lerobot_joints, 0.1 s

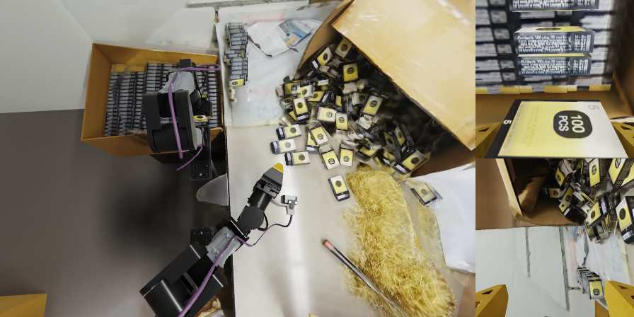R joints 38 86 14 71 -17 90, 257 75 172, 57 82 -3, -3 -2 -100, 65. L joints 92 70 30 -50 0 2, -4 342 26, 1 -1 -100, 100 0 1, 67. Camera 130 -54 837, 2 25 -97, 100 -6 0
{"right_j1.pos": 38.3, "right_j2.pos": 86.4, "right_j3.pos": 13.9, "right_j4.pos": 70.9, "right_j5.pos": -16.9, "right_j6.pos": 90.3, "right_grip.pos": 70, "left_j1.pos": 91.8, "left_j2.pos": 69.9, "left_j3.pos": 29.6, "left_j4.pos": -50.2, "left_j5.pos": 0.2, "left_j6.pos": 1.8, "left_grip.pos": 73}

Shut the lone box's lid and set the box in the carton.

{"right_j1.pos": 38.3, "right_j2.pos": 86.4, "right_j3.pos": 13.9, "right_j4.pos": 70.9, "right_j5.pos": -16.9, "right_j6.pos": 90.3, "right_grip.pos": 71, "left_j1.pos": 91.7, "left_j2.pos": 70.7, "left_j3.pos": 28.7, "left_j4.pos": -48.6, "left_j5.pos": 0.1, "left_j6.pos": 1.5, "left_grip.pos": 69}
